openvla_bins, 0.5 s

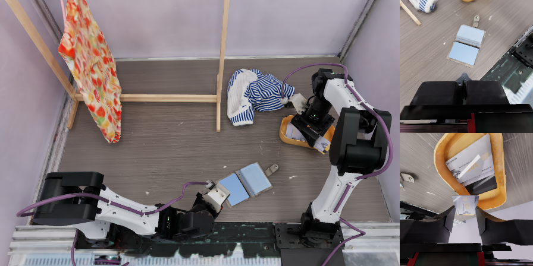R 391 16 1001, 0 53 85, 71 -60 37, 54. L 54 221 912, 63 -32 71, 72 59 -36, 0. Camera 960, -3 -50 -87

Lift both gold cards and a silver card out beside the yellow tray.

110 163 121 131 190 234 145 128 128 128 128 128 128 0
